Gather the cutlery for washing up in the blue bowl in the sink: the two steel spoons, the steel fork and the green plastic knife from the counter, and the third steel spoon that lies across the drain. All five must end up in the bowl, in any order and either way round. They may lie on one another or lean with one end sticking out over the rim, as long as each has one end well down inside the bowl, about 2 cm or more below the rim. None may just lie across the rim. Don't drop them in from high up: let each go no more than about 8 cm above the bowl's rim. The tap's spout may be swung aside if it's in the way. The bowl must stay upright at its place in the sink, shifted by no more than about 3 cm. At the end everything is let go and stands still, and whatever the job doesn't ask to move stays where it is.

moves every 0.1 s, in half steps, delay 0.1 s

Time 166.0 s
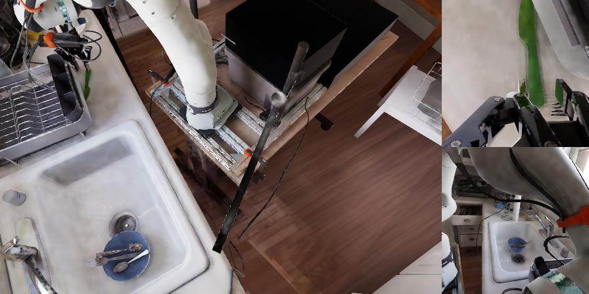C565 R360720441500596473400500499038e438587401

hold
hold
hold
hold
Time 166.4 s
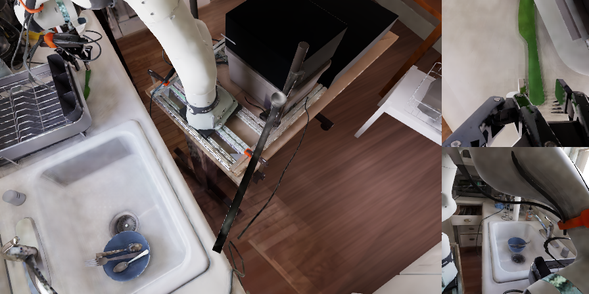C565 R360720442500597474400500499038e437587401

hold
R501498496
R503498497
R503498497
R503498497
R503498497
R503498497
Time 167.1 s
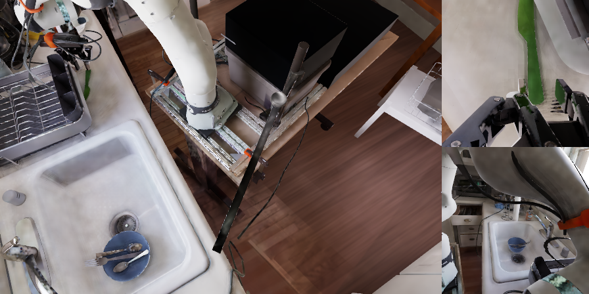C565 R359720442500597474400500499038e437587401

R503498497
R503498497
R503498497
R503498497
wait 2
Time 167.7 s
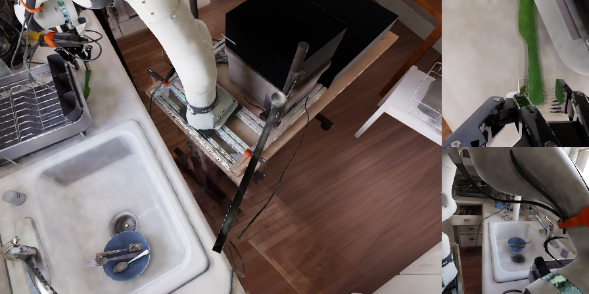C565 R360720442500597474400500499038e438587401

hold
hold
hold
R499506504500500498493
R499512506502498499493
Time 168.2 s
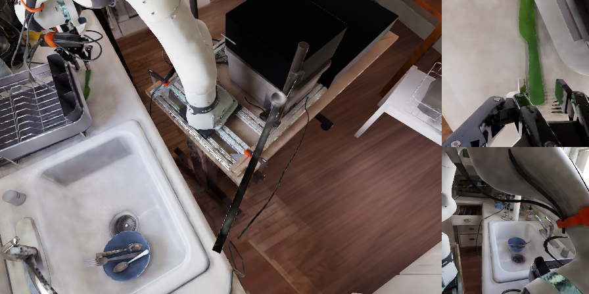C565 R360720442500597474400499499037e438586401

R498520510504498499495
R497528512
R498538508
R497546503
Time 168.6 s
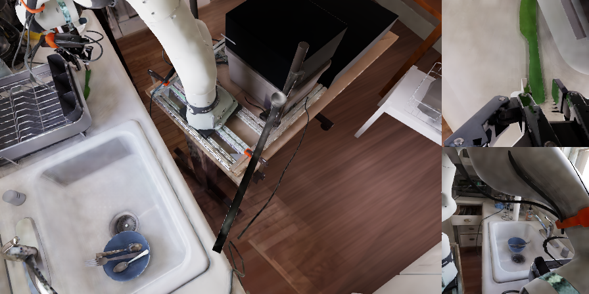C565 R360720442499597475400499498030e438587401

R498548501
R495546503
R495540505
R494532507
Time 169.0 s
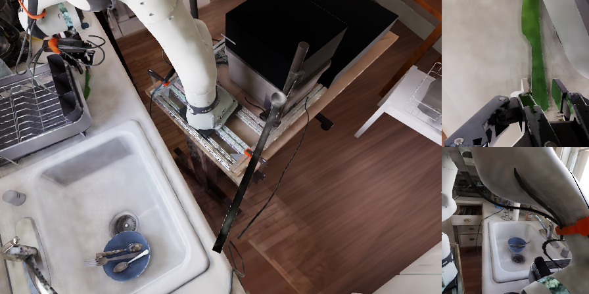C565 R360725441500597475400499498030e436588400

R496528507
R496524509
R496522509
R496522509
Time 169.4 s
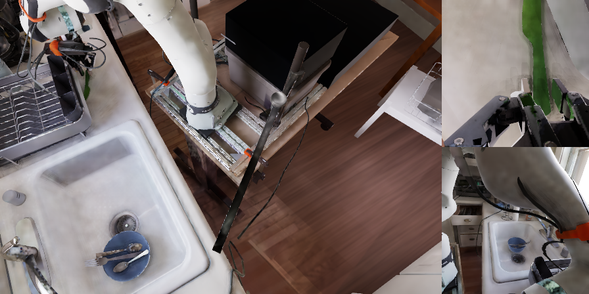C565 R360727440500597476400499498030e434589400

R494522507
R494524507
R496524509
R496524509
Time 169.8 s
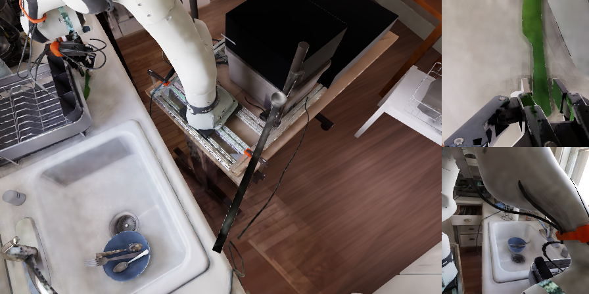C565 R360728440500597476400499498030e434589400

R495522511
R496520509
R494518509
R494516509
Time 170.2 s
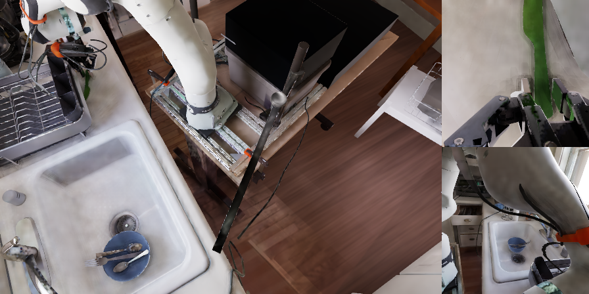C565 R360729440500597476400499498030e433590400

R494516509
R494516509
R494514509
R492510508
R492506506
R495506505
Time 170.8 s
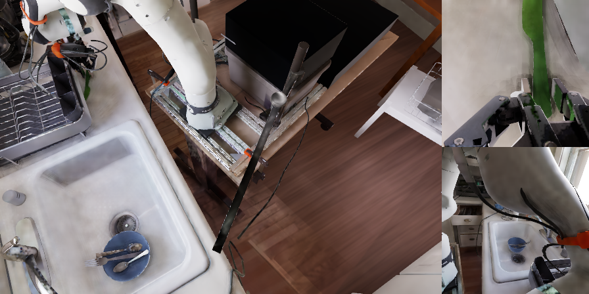C565 R360730441500597476400499498030e432591400

R498506501
R500506500
R502506500
R502506499500500498470
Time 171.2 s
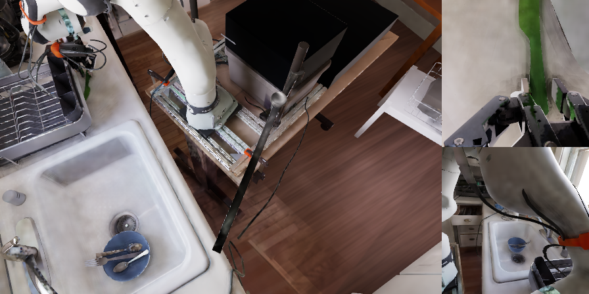C565 R359730442500597476400499498030e432591401

R502508499500500498470
R504504499500500498474
R500500500500500500500
hold
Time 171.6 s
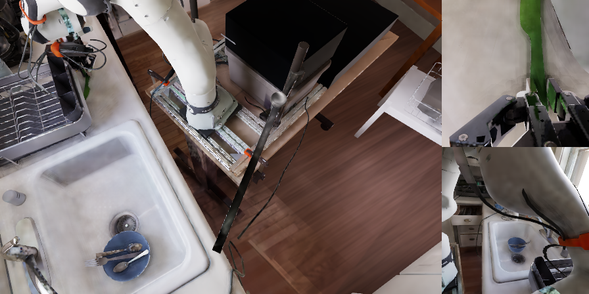C565 R359730442499597476400499498019e432591401

hold
R500500500500500500514
R512496503500500500482
R523490506500500500482
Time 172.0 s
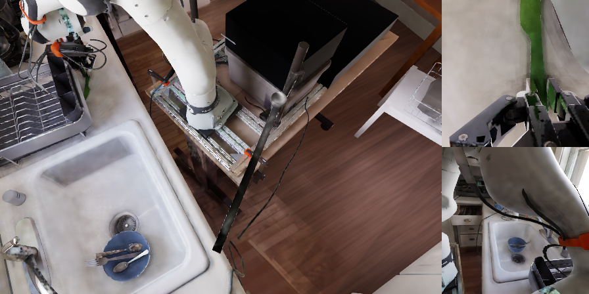C565 R359730442499597476400499498022e432591401

R557474502498494501477
R500500500500500500482
R500500500500500500482
R495500497500500500482
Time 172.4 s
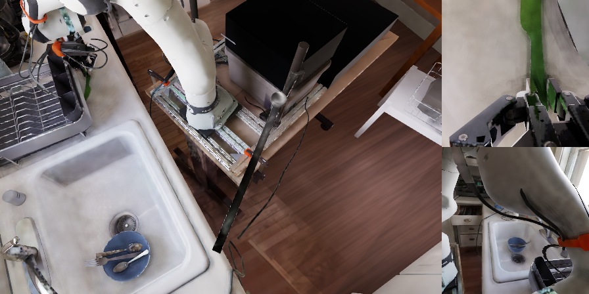C565 R360730443499597476400499497019e432591401

R497500497
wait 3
R501494496
R501488496
R502482499
R504474499
R516470502
R527466507
R557452504498496500490
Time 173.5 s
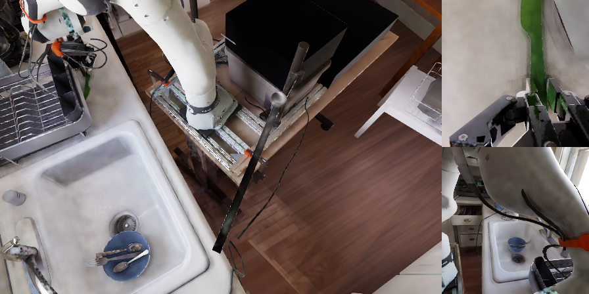C565 R359730443499597476400498497019e432591401

R585440499498492501490
R625420464493480502490
R653404428490470506490
R663396379488458507490
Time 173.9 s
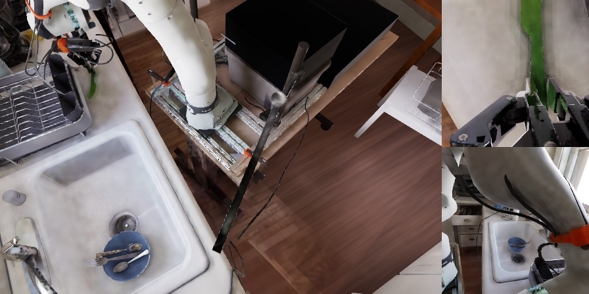C565 R368727445502597477400500492019e438587402

R662396341487452509490
R652402312487446509490
R640412299489444510490
R624422290494444509490
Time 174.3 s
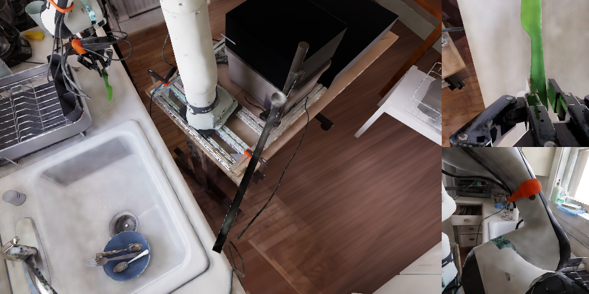C565 R387715428507596474405499468019e462576403

R614430288496442509490
R600440288498442508490
R591450290500442506490
R577464295504444507490
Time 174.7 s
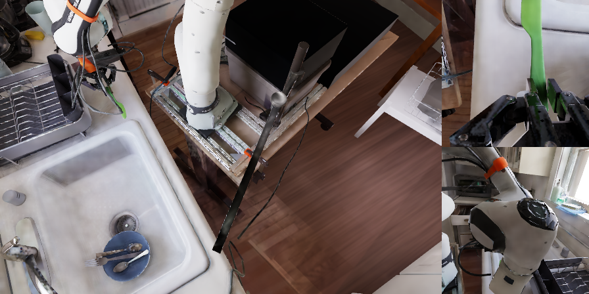C565 R398707398512596475420495441019e485573405

R566476300506446508490
R551492302508450510490
R536502303505454512490
R519518305502458515490
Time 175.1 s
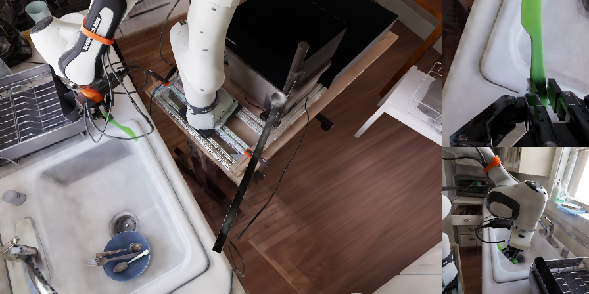C565 R405704367514597482441494420019e491573404

R508530308502462515490
R491542310504464516490
R481550309505466514490
R473560309502468515490
